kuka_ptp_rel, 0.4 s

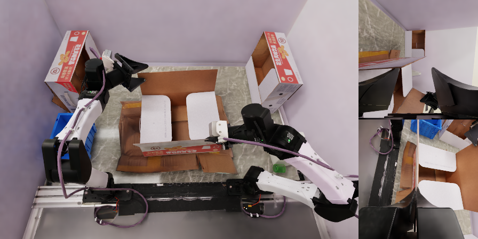R joints 49 45 61 -49 -30 -38, 105 -88 291, 12 88 -46, 94 4 33, 2. L joints -5 83 64 4 41 -70, 396 142 313, 69 -70 -17, -1 -25 97, 83. Camera -191 45 943, 50 -6 -86, -5 -100 4

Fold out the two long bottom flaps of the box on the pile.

R: GRIP(0.0)
L: PTP_REL {A1 0.37, A2 -0.66, A3 -0.23, A4 -0.13, A5 0.77, A6 -0.08}
L: GRIP(83.1)
